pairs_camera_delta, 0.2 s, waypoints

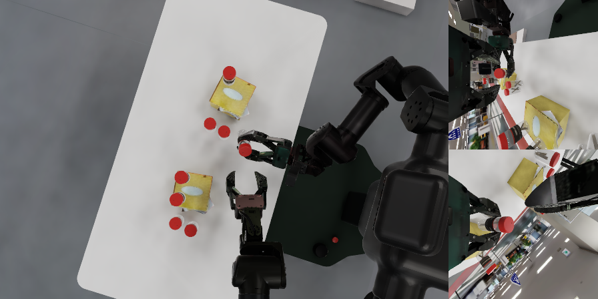R 53 -24 1248, -95 -26 16, 12 -80 -59, 39. L 64 69 1184, -4 -68 73, -100 0 -5, 62. Camera 1372, 0 -7 -100

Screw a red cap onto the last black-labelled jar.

R: position x=-6 y=-29 z=-13 rotation rx=-8.4 ry=+0.0 rz=+0.0 grip=-16 | L: position x=-9 y=+32 z=-5 rotation rx=-0.2 ry=+0.0 rz=-0.1 grip=+1
